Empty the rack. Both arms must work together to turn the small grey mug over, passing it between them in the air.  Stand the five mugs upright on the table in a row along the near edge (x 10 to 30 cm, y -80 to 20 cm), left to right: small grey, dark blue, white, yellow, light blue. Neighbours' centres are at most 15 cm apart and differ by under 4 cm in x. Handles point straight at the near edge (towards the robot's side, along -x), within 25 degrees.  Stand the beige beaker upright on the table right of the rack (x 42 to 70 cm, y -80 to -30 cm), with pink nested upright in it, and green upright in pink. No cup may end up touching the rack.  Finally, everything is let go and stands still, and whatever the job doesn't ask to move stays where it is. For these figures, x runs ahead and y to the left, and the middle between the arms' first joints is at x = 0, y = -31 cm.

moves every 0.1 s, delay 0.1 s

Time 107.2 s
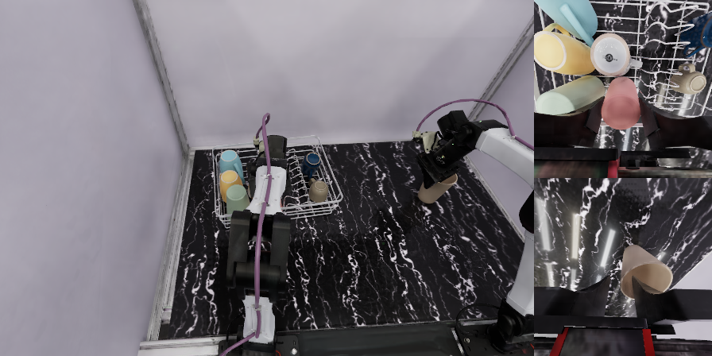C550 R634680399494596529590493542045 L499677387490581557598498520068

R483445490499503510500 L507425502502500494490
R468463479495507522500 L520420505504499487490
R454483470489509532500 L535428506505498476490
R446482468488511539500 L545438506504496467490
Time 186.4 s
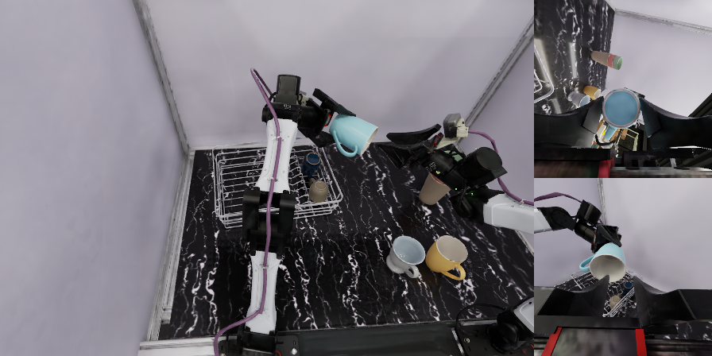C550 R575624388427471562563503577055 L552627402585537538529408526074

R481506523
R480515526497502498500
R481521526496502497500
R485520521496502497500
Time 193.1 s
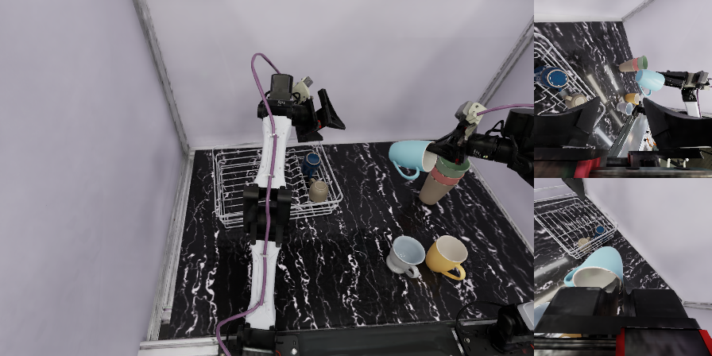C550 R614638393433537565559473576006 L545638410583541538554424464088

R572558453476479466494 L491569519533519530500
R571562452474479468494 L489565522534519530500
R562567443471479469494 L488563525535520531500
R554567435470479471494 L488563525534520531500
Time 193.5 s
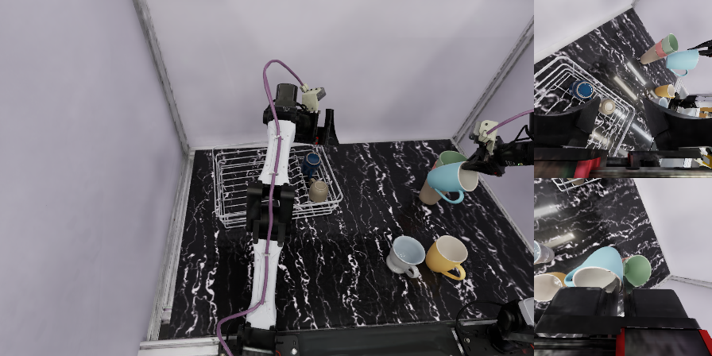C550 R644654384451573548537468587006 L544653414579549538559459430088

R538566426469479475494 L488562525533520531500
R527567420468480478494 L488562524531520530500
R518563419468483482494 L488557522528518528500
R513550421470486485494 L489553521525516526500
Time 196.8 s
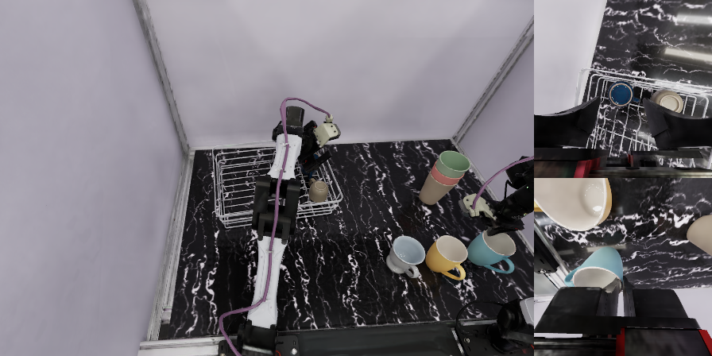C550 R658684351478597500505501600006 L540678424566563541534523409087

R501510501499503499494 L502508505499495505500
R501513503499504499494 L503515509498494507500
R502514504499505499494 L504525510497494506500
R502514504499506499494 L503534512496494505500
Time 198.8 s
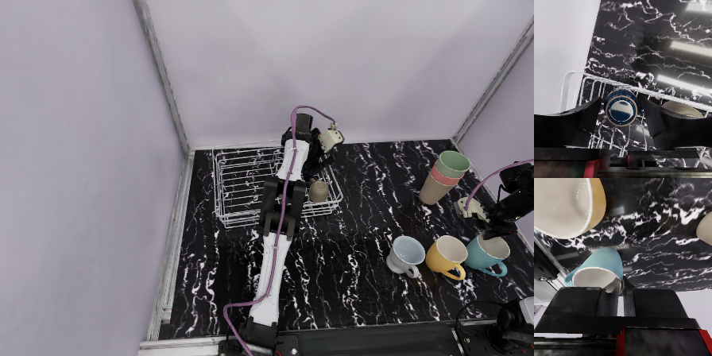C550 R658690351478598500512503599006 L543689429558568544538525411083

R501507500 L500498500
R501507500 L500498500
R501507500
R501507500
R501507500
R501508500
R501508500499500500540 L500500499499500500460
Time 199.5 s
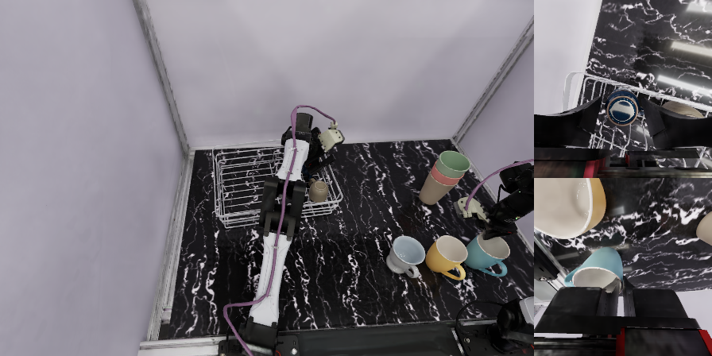C550 R658690351478598500512503599006 L543689429558568544538525411083

R501507500499500500540 L500500499499500500460
R501507500499500500535 L500501499499500500460
R501500503 L500501499500500500460
R501496503 L500501500500500499460
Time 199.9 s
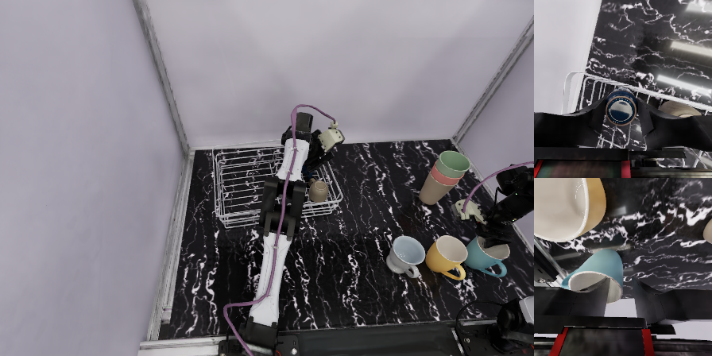C550 R658693351478597499512504599045 L543689429558568544538525411060

R501496502 L500501500500500499460
R501496502
R500484502 L500490498
R500473502 L501479497
R502451501 L501457492
R504435499500500499500 L502436489500499499490
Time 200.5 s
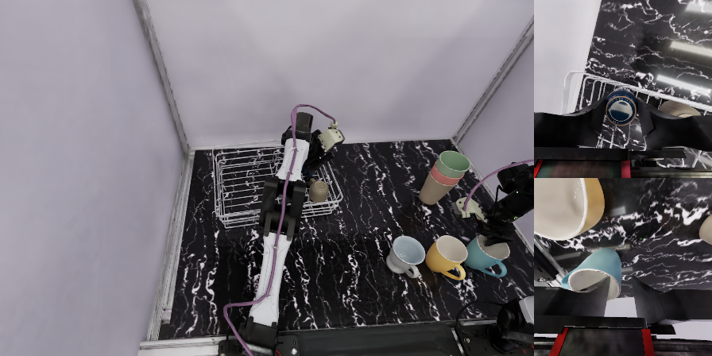C550 R658688353478598500512503599045 L543687429558569543538524411060

R477439498505505508500 L500418478499496497490
R448450496510510517500 L497411467497493496490
R423465494514515527500 L495420447488489494490
R409470498517518534500 L494414433484485492490
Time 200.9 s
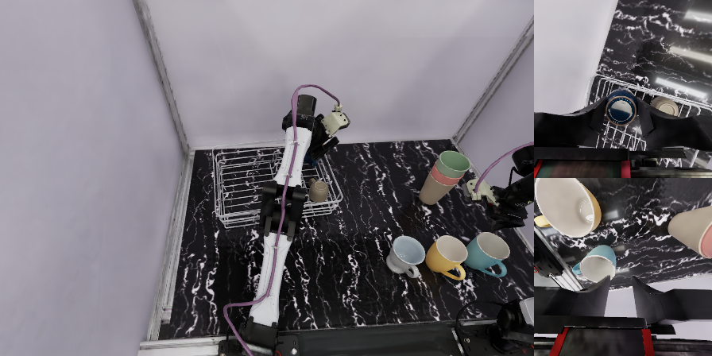C550 R653674355474596509516495599045 L544670426559568545542521412060

R410471505518520538500 L502415429480483487490
R413468515519521541500 L509421426476482482490
R417462521520521543500 L519438433472483478490
R420457524520520545500 L526460438467485474490
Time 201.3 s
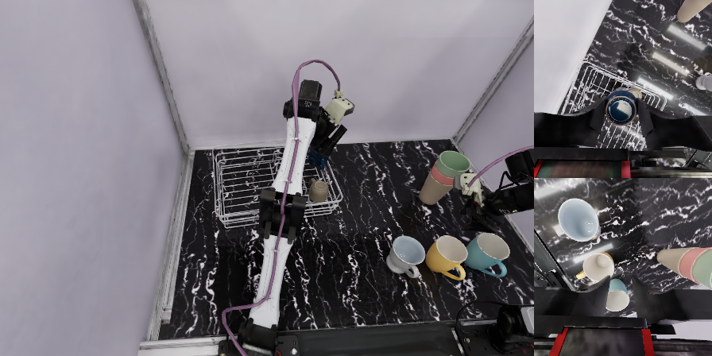C550 R625666353447579532536486592045 L545651408559570539559496419060

R425450525521518546500 L531470447465487471490
R429443526522517547500 L535471453465489469490
R435438525522515548500 L538460462468490466490
R440434524522515548500 L540451470472492463490
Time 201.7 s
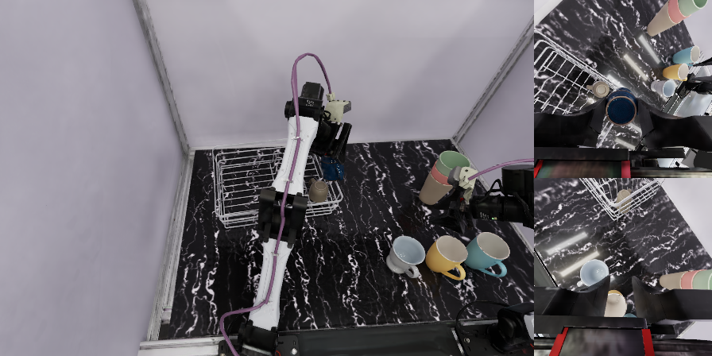C550 R604659355429549551554490584045 L552652395570568523565454439060

R448430523523515549500 L541444475473494462490
R454426521523516550500 L539441477473495461490
R462423516523516550500 L536436481474497462490
R468420513523516550500 L533435481473498464490
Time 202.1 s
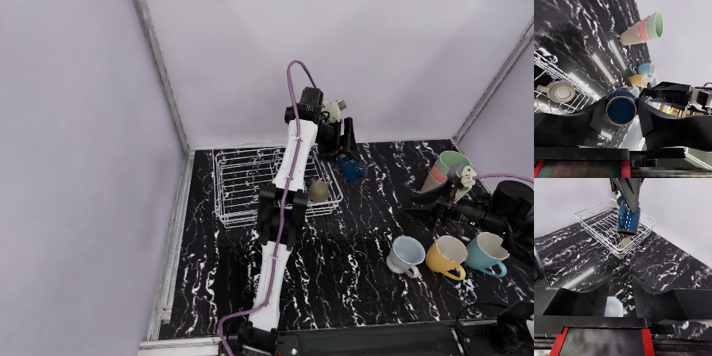C550 R587650357423513562563502578045 L561648392585551514552421467060

R479425509522515547500 L528434483476500468490
R490430504520514544500 L523436482478502472490
R495439510516512534500 L517441481483503477490
R495446517513509526500 L512445481486504481490
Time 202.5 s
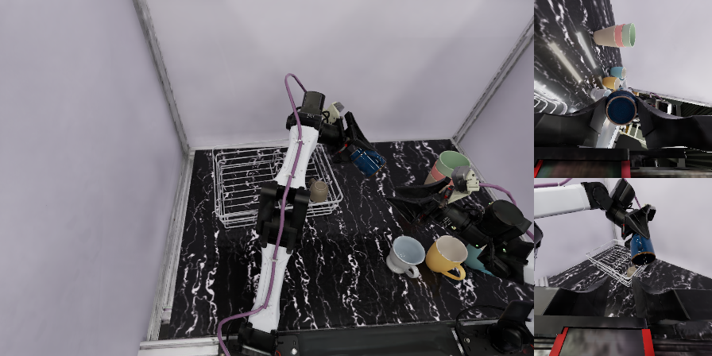C550 R577639358429481568567514573045 L569641391594533508533406493060

R499456517510507518500 L506452482493505486490
R501461512509505513500 L503457483499505489490
R505461504509504512500 L500463483503505492490
R506463501509503511500 L499466484504505493490
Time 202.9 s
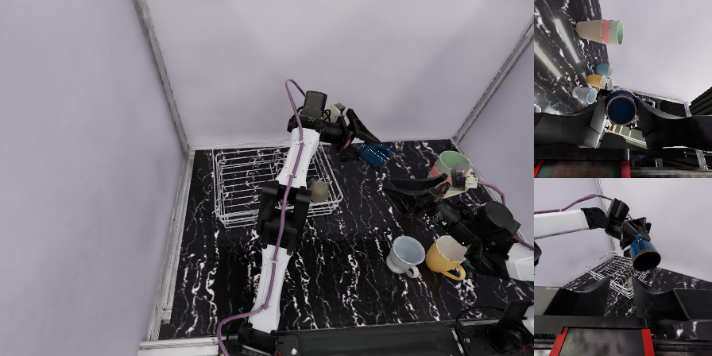C550 R575637362433476570568517571045 L571637391596527506527404503060

R505467501508503509500 L499469484505505494490
R504469501507502508500 L498470484505505494490
R504473500506502507500 L498472485505504495490
R503480500505501505500 L499478488505503497490
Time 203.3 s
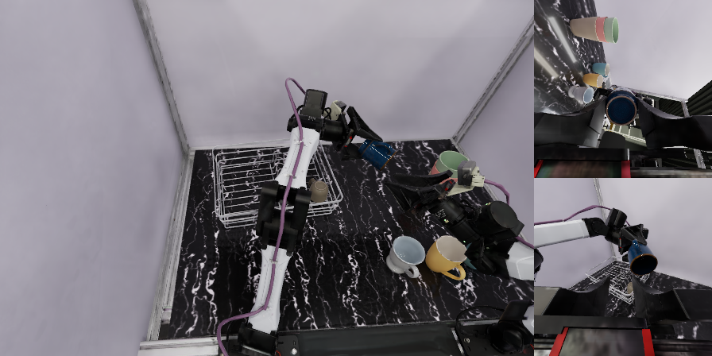C550 R576632362436470570569518570045 L571633389597523504523403501060

R502490499503501503500 L500489494503502498490
R501496499
L501510504
L501511506498498502490
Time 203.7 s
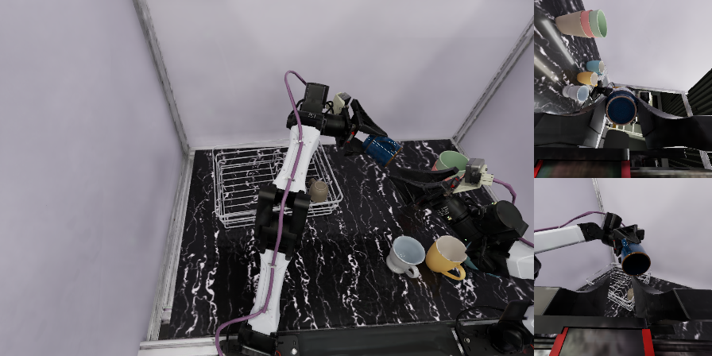C550 R577628362438464570569518570045 L571625386598519502519402496060

R500502500 L501511506498498502490
R500502500 L501511506498498502490
R500502499 L501511505498498502490
R499502499 L501510505498498502490
R499503500 L501510505498498502490
R499504501 L501507505
R499504501 L500506504
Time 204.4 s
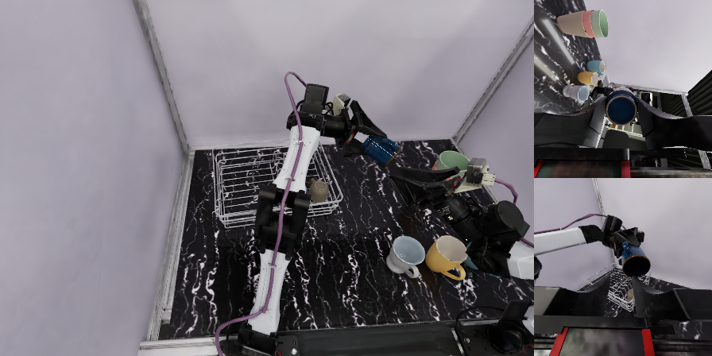C550 R577627362439464570569518570045 L571627386598520503520402497060

R499504500 L500505503
R499504500 L500503502
R499504501
R499504500
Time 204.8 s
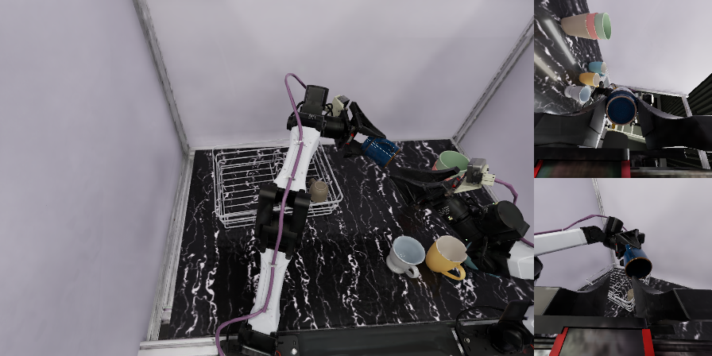C550 R577627362438464570569518570045 L571628387598521504521402498060

R500503500
R500503500 L500498499
R500502500
hold
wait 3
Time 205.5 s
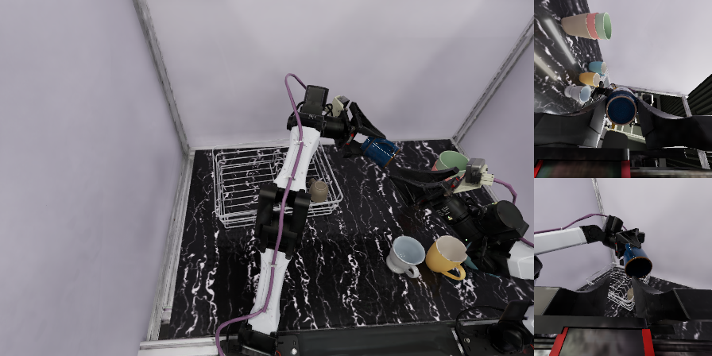C550 R577628362438465570569518570045 L571629387598521504522402498060

R501504506500497500505 L500498500
R501508511501495501505 L500498500
R492506519501495501500 L500498500
R484501523501496502500 L500498500
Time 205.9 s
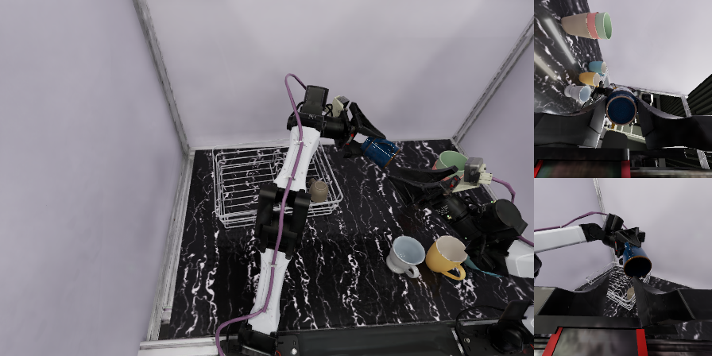C550 R577631365437466570569518571049 L571629387598522504522402498060

R478490520502496503500 L500498500
R479479518505497505500
R484477513505498505500
R485478511505498505500 L504500495
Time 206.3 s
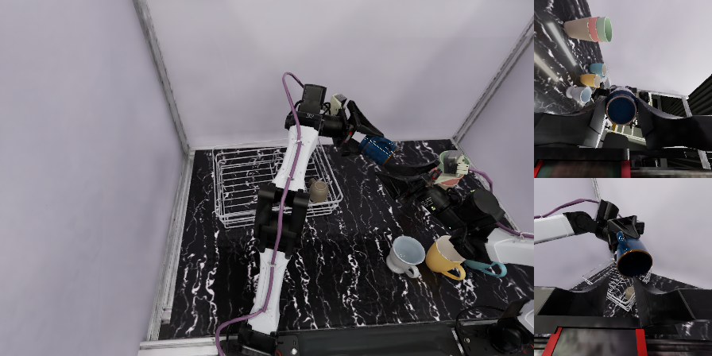C550 R572634371435470570568518571049 L569628389597522506522402497060

R490478506505498505500 L508500491498504499490
R493478503506499505500 L511500488498506499490
R495477501506498505500 L513501486497506498490
R495478500506498505500 L513501485497507499490
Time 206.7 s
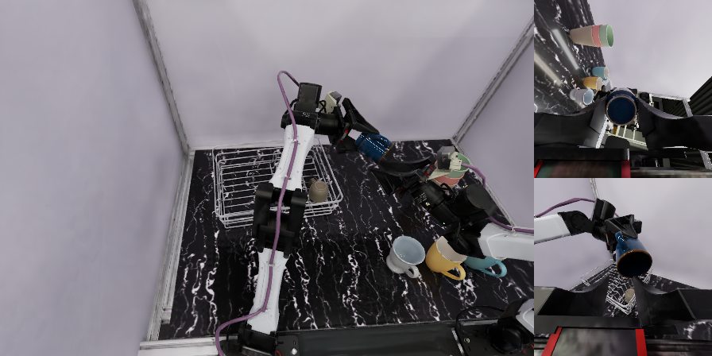C550 R570634374436470570568519570049 L567628391597522510522403496060

R495479499506498505500 L513502484496507499490
R495479499506498505500 L513502484496507499490
R495479499506498505500 L513503484496506499490
R495478498506498505500 L513502484496506499490
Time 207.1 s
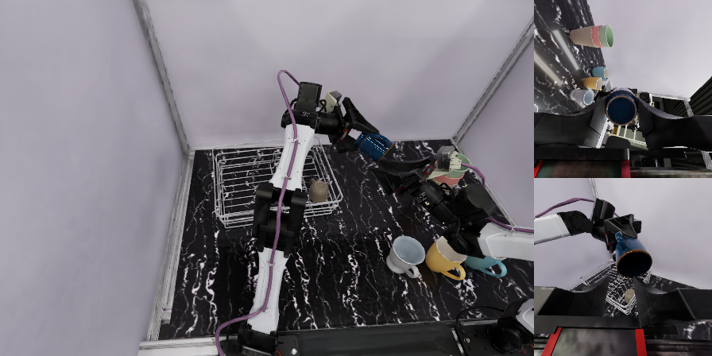C550 R570634374436470571569519570049 L567628391597522510522403495060

R502480492506498505500 L513502484496506499490
R510482485506498505500 L513502484496507499490
R518483477506498505500 L513502484496506499490
R525485470506498505500 L512502484496506499490
R523486471506497505500 L507501489497505498490
R519488477505497504500 L498502497497502499490
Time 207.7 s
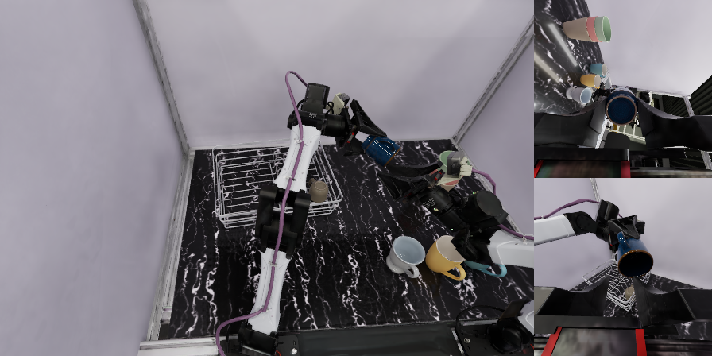C550 R575632367435467569567518572049 L573628386598521502521402496060

R512493487503498503500 L491502504
R507500493 L490500507
R504502497 L491500508500497500490
R504503498 L493500506
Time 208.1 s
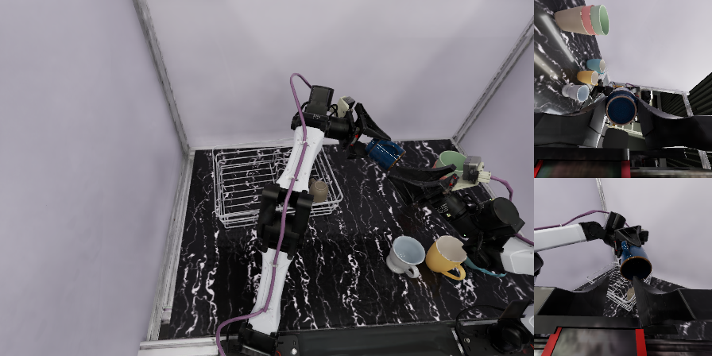C550 R577630365435464567566517573049 L573628385598521500521402497060

R504502498 L497501503
R504502499
R503500499 L502500500
R502497499 L502498500
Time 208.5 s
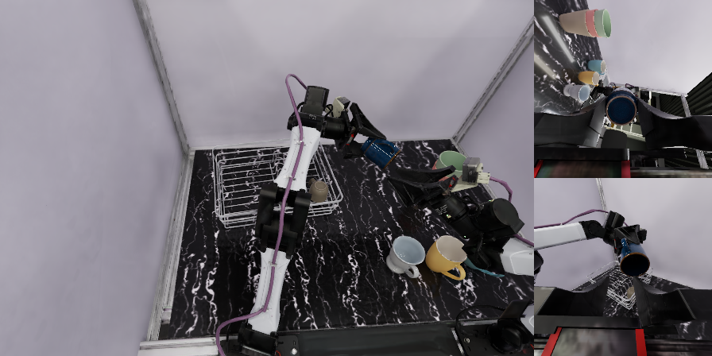C550 R578631364435465567566518573049 L571629386598521502521402499060

R501496499 L502497500
R501497499 L502497500
L502497500
L501497501
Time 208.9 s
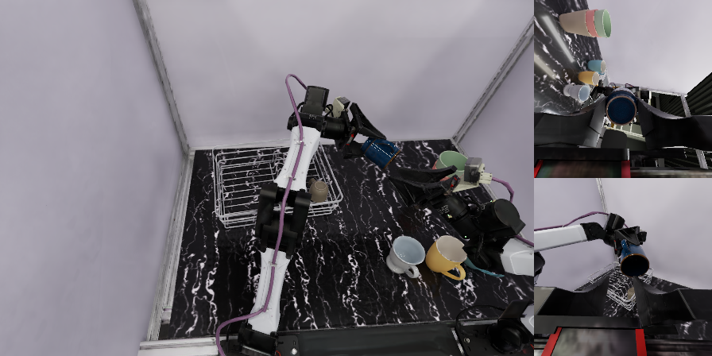C550 R578630364435463566565518574049 L571629387598521502521402499060

L500498501
L500498501
L500498501
hold
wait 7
